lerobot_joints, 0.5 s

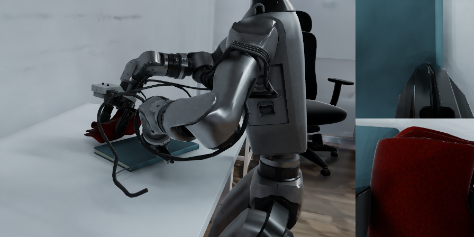R joints -64 -11 30 29 -4 51 50, 355 7 39, 23 49 -84, 91 -42 0, 62. L joints -18 62 -36 -23 16 -7 -42, 194 54 27, 14 -67 -73, -75 41 -53, 0. Camera -73 788 334, 29 -92 -28, -95 -31 3
{"right_j1.pos": -63.6, "right_j2.pos": -11.5, "right_j3.pos": 30.0, "right_j4.pos": 29.3, "right_j5.pos": -3.9, "right_j6.pos": 51.3, "right_j7.pos": 50.2, "right_grip.pos": 76, "left_j1.pos": -17.7, "left_j2.pos": 62.0, "left_j3.pos": -36.1, "left_j4.pos": -23.5, "left_j5.pos": 15.7, "left_j6.pos": -6.5, "left_j7.pos": -41.8, "left_grip.pos": 0}

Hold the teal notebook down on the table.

{"right_j1.pos": -63.3, "right_j2.pos": -19.4, "right_j3.pos": 29.5, "right_j4.pos": 48.1, "right_j5.pos": -2.9, "right_j6.pos": 24.1, "right_j7.pos": 59.0, "right_grip.pos": 26, "left_j1.pos": -13.1, "left_j2.pos": 66.2, "left_j3.pos": -34.9, "left_j4.pos": -28.1, "left_j5.pos": 13.8, "left_j6.pos": -4.5, "left_j7.pos": -42.6, "left_grip.pos": 0}
